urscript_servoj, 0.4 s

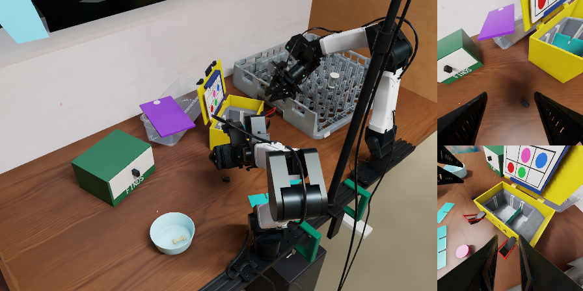R joints 0 100 69 -37 -51 -63, 378 -133 154, 26 76 -59, 95 -31 1, 29. L joints -33 58 22 -7 -26 -7, 281 164 119, 80 3 -59, -13 -96 -23, 72. Camera -356 698 881, 58 -48 -66, -63 -77 0
servoj([-0.0082, 1.7432, 1.2062, -0.6459, -0.8854, -1.1055]) # right
rq_move(178) # right
servoj([-0.5730, 1.0106, 0.3907, -0.1248, -0.4572, -0.1263]) # left
rq_move(67) # left

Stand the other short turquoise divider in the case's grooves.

rq_move(176) # right
servoj([-0.6755, 0.9404, 0.4276, -0.4208, -0.3116, 0.4965]) # left
